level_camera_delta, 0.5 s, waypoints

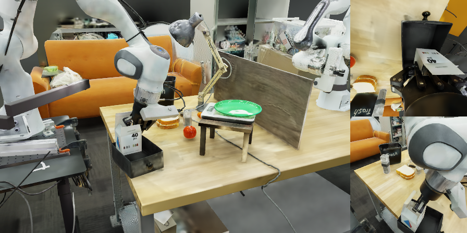R -149 481 991, -29 95 15, -79 -15 -59, 12. Camera 576, 0 38 93, 100 0 0

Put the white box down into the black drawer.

R508528504503501500499
